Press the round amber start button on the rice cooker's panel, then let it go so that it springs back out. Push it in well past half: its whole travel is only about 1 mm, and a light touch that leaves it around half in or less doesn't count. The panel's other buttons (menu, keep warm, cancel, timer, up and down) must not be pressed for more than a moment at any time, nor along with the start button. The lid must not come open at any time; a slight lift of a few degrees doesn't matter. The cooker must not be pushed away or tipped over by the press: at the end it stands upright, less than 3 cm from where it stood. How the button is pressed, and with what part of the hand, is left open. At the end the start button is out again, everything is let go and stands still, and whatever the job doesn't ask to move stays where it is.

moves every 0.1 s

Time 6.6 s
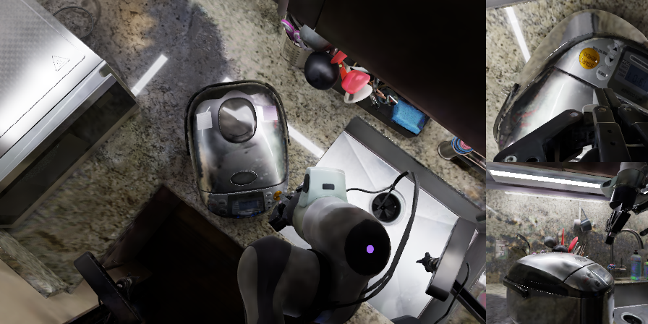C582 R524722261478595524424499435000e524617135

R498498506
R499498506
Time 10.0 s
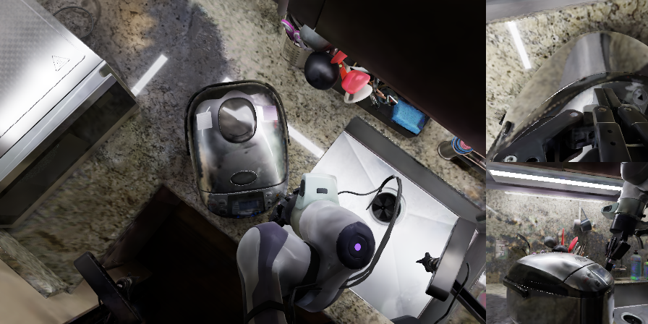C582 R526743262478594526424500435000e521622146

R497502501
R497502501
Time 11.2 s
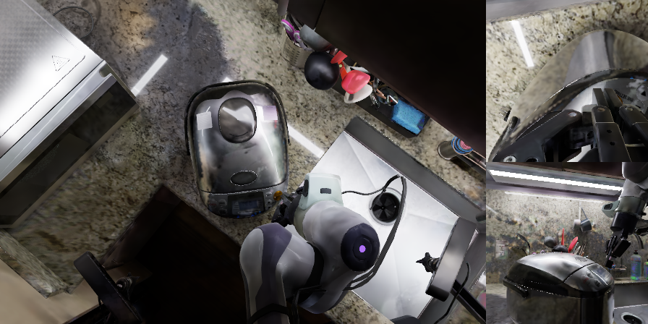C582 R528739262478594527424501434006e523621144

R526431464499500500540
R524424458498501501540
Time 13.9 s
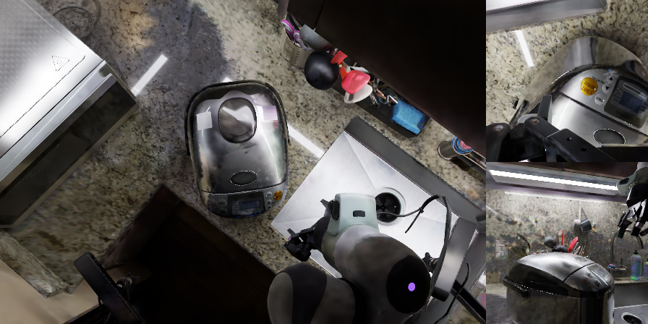C582 R535719251477594526424500435083e528615125

R500499502
R500499502
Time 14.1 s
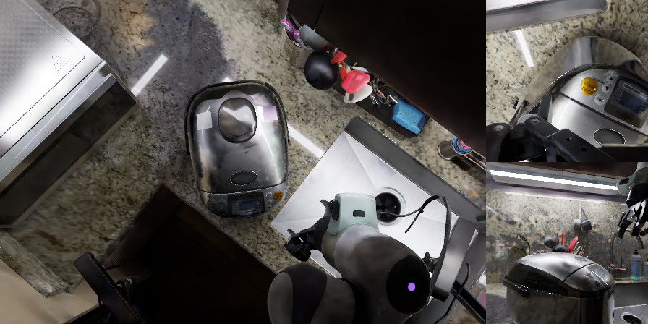C582 R535719251477594525424500435083e528615125

R500499502
R500499502
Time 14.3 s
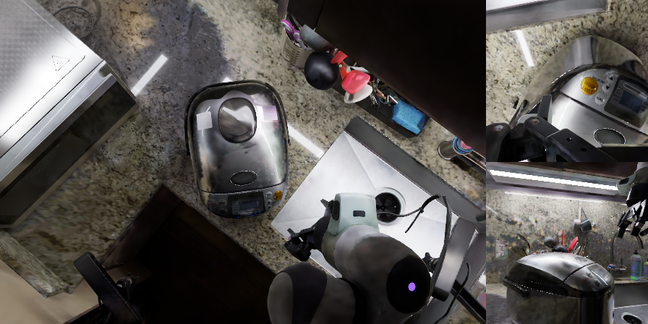C582 R535718251477594526424500435083e528615125

R500499502
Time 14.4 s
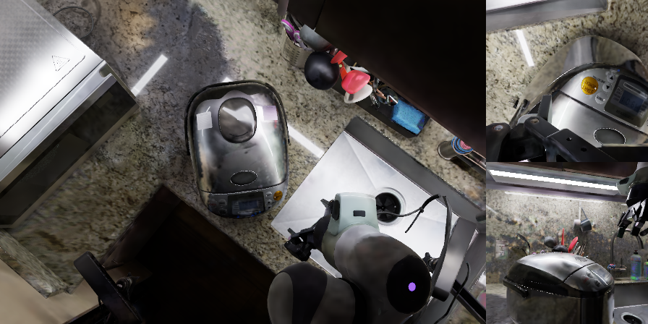C582 R535718251477594526424500435083e528615125

done
